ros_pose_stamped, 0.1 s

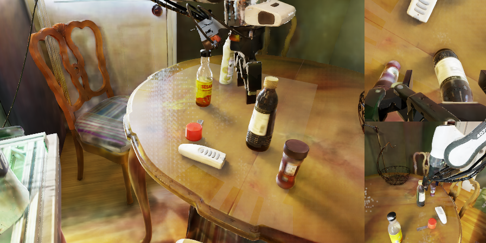R 569 23 185, 13 -4 -99, 35 94 1, 88. Camera 224 -419 456, 32 78 -55, 93 -37 1
pose: {position: {x: 0.5690, y: 0.0229, z: 0.1851}, orientation: {x: 0.176, y: 0.982, z: -0.009, w: 0.066}}
gripper: {position: 0.0882}

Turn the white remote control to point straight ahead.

pose: {position: {x: 0.5058, y: 0.0273, z: 0.1268}, orientation: {x: 0.330, y: 0.943, z: 0.016, w: -0.043}}
